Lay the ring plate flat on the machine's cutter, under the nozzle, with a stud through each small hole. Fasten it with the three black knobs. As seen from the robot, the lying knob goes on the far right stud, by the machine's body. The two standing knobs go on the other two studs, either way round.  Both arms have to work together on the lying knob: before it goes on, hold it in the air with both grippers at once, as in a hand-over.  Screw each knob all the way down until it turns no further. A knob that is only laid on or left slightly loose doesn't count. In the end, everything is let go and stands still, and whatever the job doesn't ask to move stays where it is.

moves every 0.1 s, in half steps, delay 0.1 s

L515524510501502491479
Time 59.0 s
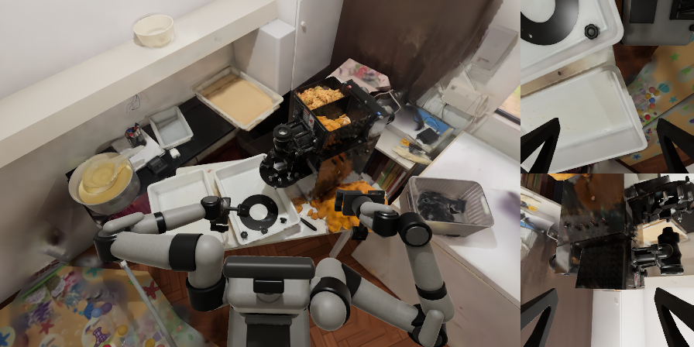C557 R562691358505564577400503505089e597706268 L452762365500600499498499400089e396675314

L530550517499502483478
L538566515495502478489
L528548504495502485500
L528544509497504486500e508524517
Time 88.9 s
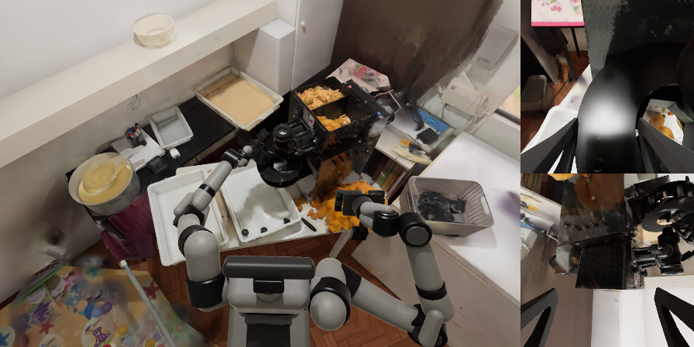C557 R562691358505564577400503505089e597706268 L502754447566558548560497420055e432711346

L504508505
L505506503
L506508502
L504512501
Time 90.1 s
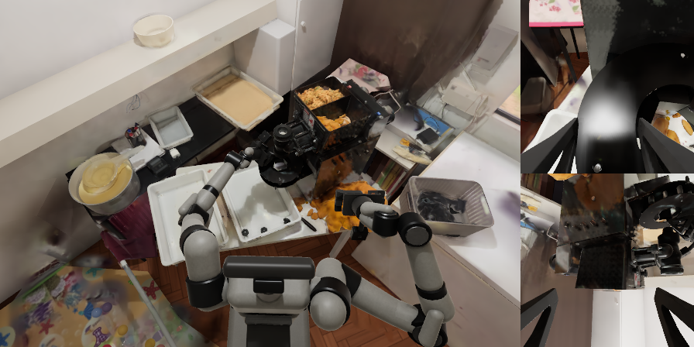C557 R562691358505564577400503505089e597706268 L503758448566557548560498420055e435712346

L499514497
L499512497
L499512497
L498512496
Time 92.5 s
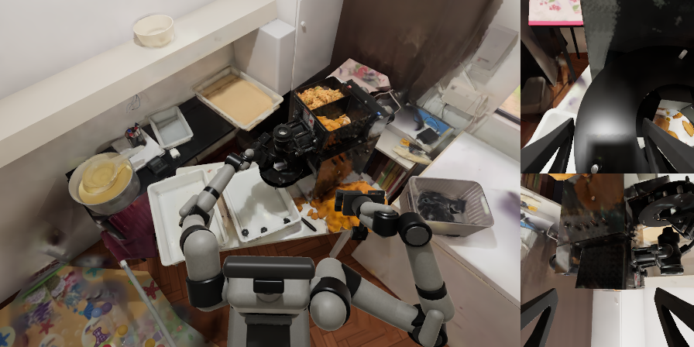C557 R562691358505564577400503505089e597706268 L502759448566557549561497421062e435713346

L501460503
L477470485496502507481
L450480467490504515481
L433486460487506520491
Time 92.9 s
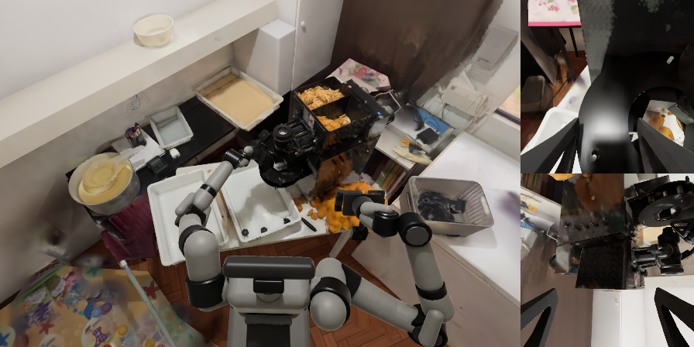C557 R562691358505564577400503505089e597706268 L499754444564562545560497420042e431710345

L455488478491502513500
L460488476492504512500
L458488463490506515500
L441486459487506520500
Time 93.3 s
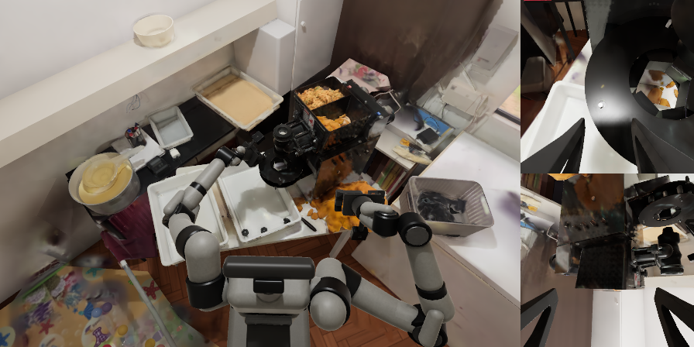C557 R562691358505564577400503505089e597706268 L489754438558572538557498418043e423704343

L438494457487506523500
L449502450487508523500
L464508453488506518500
L473518454489504517500
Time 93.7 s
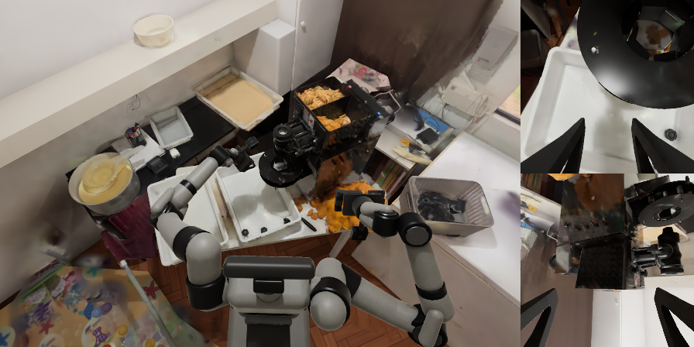C557 R562691358505564577400503505089e597706268 L478756428547584529554499416043e417697341

L479528448490506519500
L486534448490506519500
L489536452491506521500
L492536454493506522500
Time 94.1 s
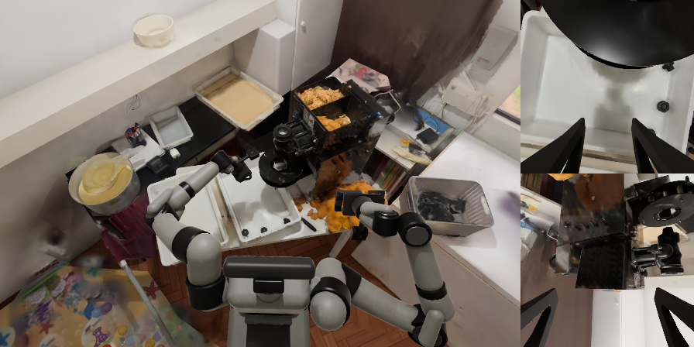C557 R562691358505564577400503505089e597706268 L475763417536591519551498414043e415696340

L494540451491506521500
L500524471495504511500
L500524471497504512500
L499532461495504516500
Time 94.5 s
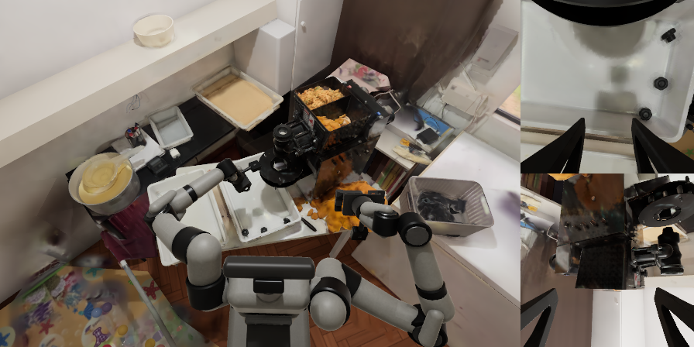C557 R562691358505564577400503505089e597706268 L472770410525596514549501413043e416696339

L501546443490506519500
L505528467495504511500
L505530467495504511500
L500540457492506516500
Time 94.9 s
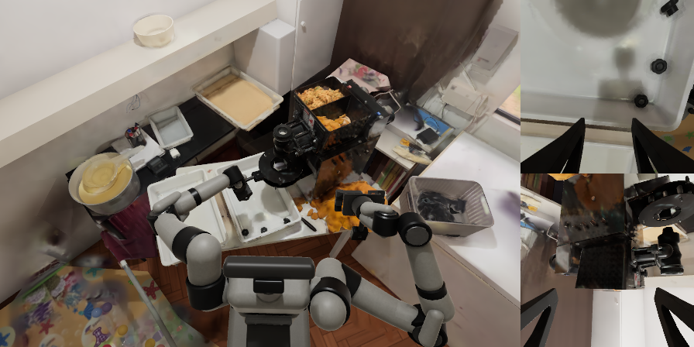C557 R562691358505564577400503505089e597706268 L471778402514599509546502411043e417698340

L500550442490508519500
L503530466493504510500
L499530468494502513500
L494540458492504519500
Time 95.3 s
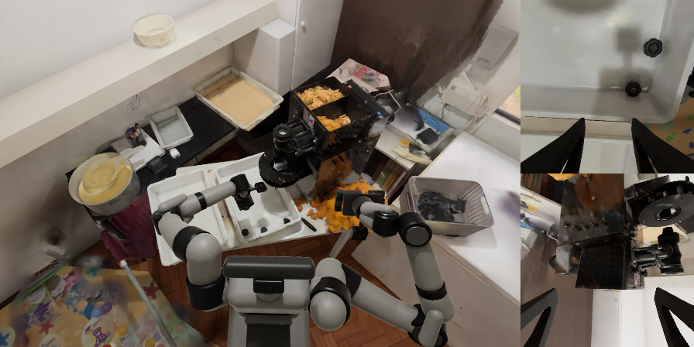C557 R562691358505564577400503505089e597706268 L470785393503600503543501410043e420701341

L500552442490506519500
L506534461492504509500
L501534469492502512500e524506511
L497546465492504519500e536510514
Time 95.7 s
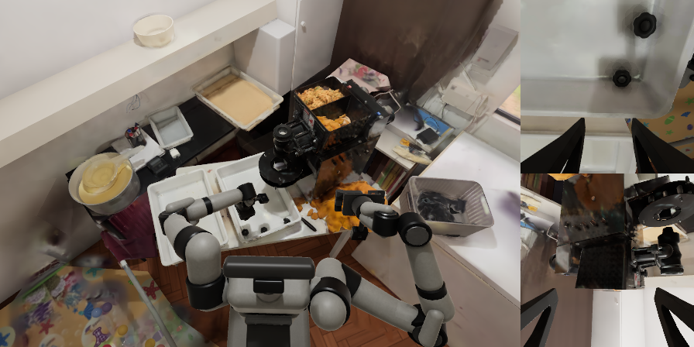C557 R562691358505564577400503505089e597706268 L469794385491600497540501408043e424704342

L500550457490506519500
L509550468492504512500
L507552478496502507500
L503548485497502505500
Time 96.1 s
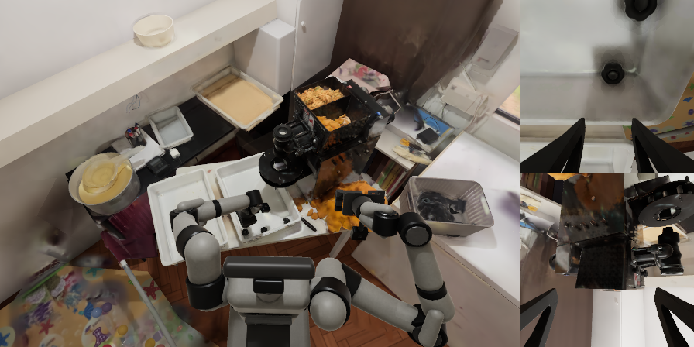C557 R562691358505564577400503505089e597706268 L468804378480598492538500407043e430708343

L507528490
L511522498
L509524501500502500500e523500508
L506528494e526502508
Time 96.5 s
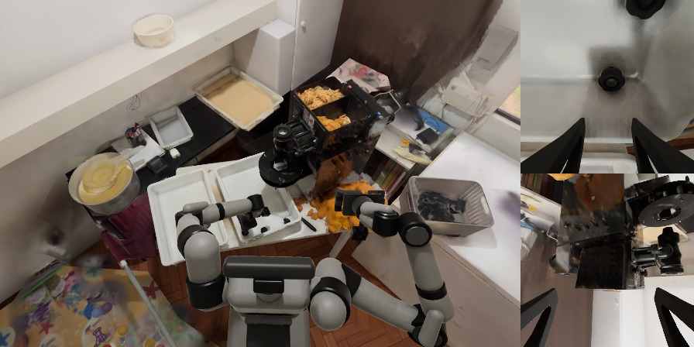C557 R562691358505564577400503505089e597706268 L468811377478597492537500407043e434711343

L507518497499500502500
L511508509
L511510505
L508510503
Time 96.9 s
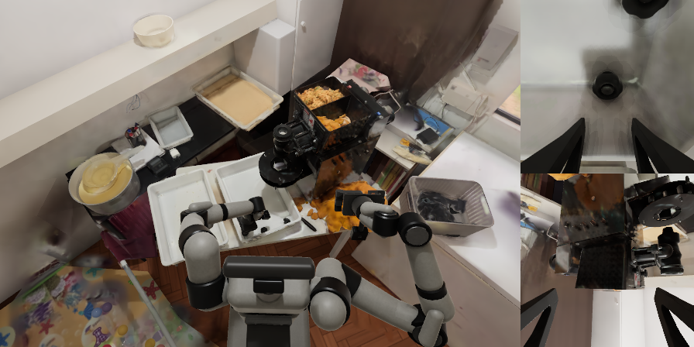C557 R562691358505564577400503505089e597706268 L468814377476597491537501407043e437711344

L507514497498500499500
L507514497
L509512497498502499500
L509508497e513496506
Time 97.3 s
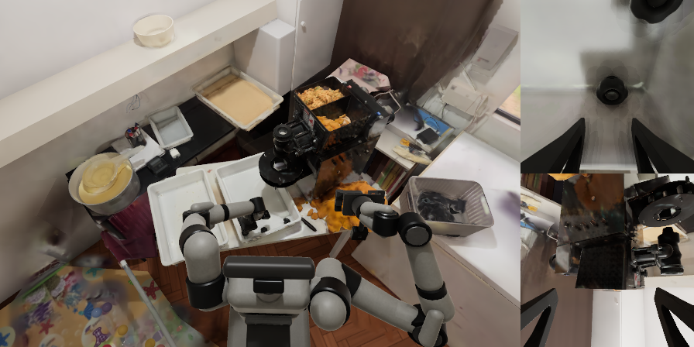C557 R562691358505564577400503505089e597706268 L468816378476597492536501407043e438712344

L508504496e509494504
L506496502
L506494509
L506496506
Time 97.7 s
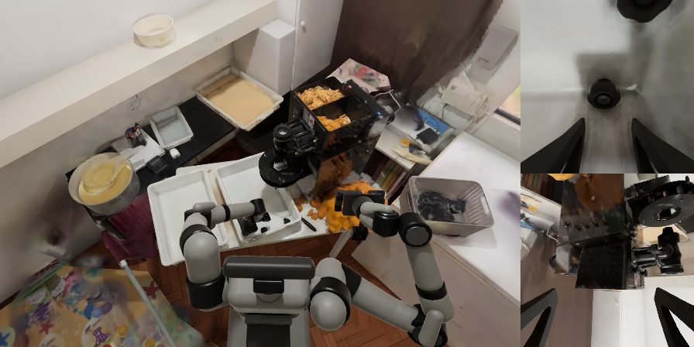C557 R562691358505564577400503505089e597706268 L468817376476596490536499407043e439712345

L507496504
L507498504
L505498503
hold
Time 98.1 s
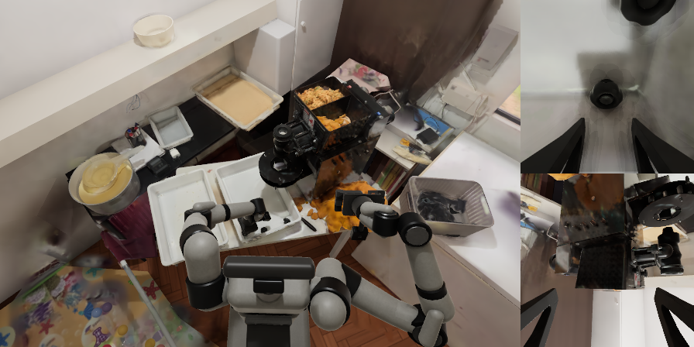C557 R562691358505564577400503505089e597706268 L469817376476597491536500407043e439712345

hold
hold
L499516502
L498528503
L497530501
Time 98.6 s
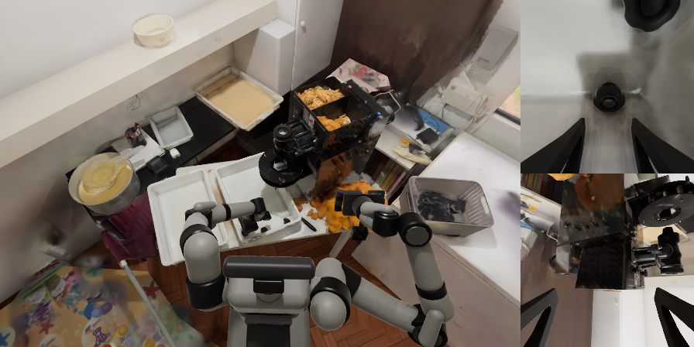C557 R562691358505564577400503505089e597706268 L468818379476597493536502407043e440712345

L503530488
L505526489
L504522491
L503516492
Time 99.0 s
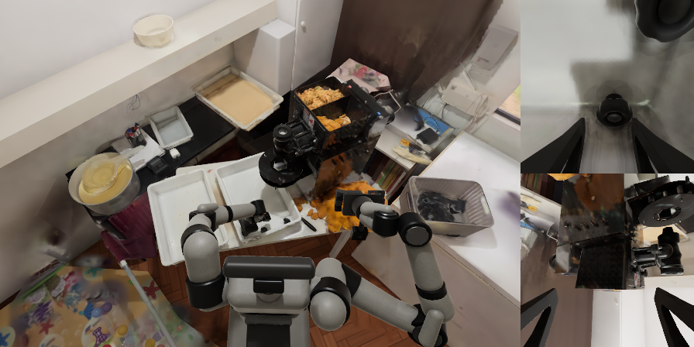C557 R562691358505564577400503505089e597706268 L468822378476597492536501407043e443714345

L501514491
L501516491
L498520489
L498520489
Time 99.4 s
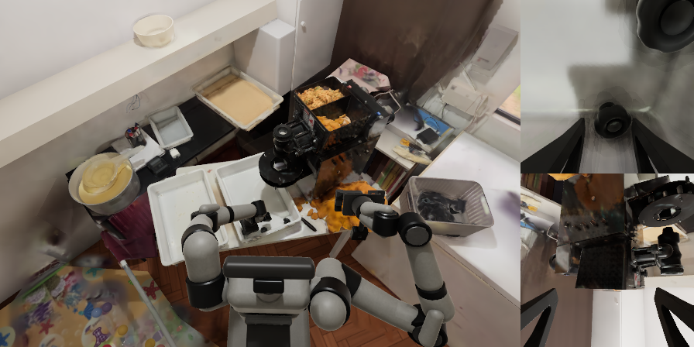C557 R562691358505564577400503505089e597706268 L469824379476597492536501407043e444715344

L499516490
L503510492497500501494
L503508492497498501494
L501506491497498501488
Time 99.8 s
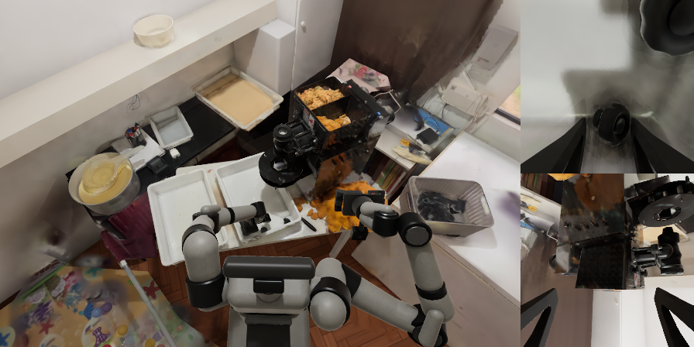C557 R562691358505564577400503505089e597706268 L469826379476597492536501407037e445716344

L499506490497500501488
L499506490497500501488
L499506490497500501488
L498506492498500499494
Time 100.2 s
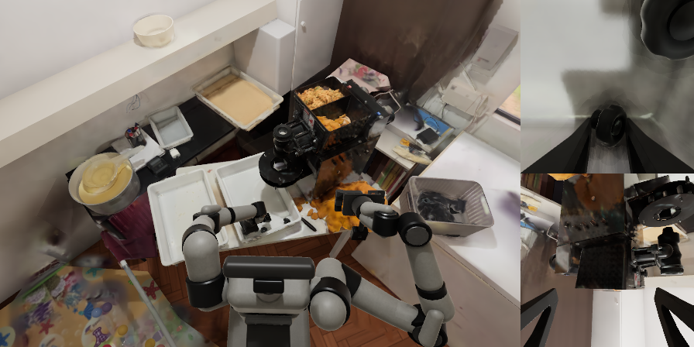C557 R562691358505564577400503505089e597706268 L469826379476597492536501407031e445716344

L500504493498500499494
L500504493498500499494
L500504493498500499504
L502504494
L502504494
L502502494
L502502494
L501502496
L501502496
L501502496
L501502496
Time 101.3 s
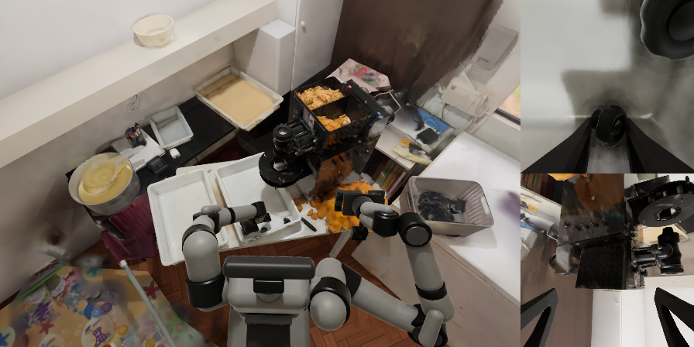C557 R562691358505564577400503505089e597706268 L469826379476597492536501407031e445717344

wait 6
L499502497500500500518
L499502497500500500518
L500502500500500500512
L500494512
